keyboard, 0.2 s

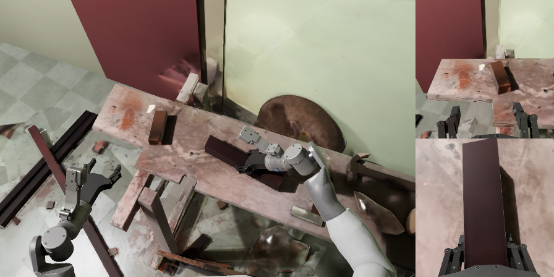R 91 1051 467, -56 76 33, 53 2 85, 48. L -320 902 392, 24 27 93, 97 1 -25, 72. Camera 1081, -2 88 47, 100 2 0

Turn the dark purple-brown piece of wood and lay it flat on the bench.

R> r6 w1 x45
